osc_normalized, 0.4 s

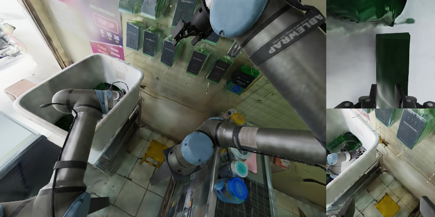R 370 -353 435, 48 3 -88, 2 -100 -2, 88. L 775 -153 -296, 50 -52 -69, 48 -50 72, 27. Camera -59 -40 663, 49 -36 -80, -37 -91 19

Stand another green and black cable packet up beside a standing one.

[0.000, 0.000, 0.000, 0.000, 0.000, 0.000, -1.00, 0.014, -0.019, 0.003, -0.031, -0.032, -0.005, 0.36]
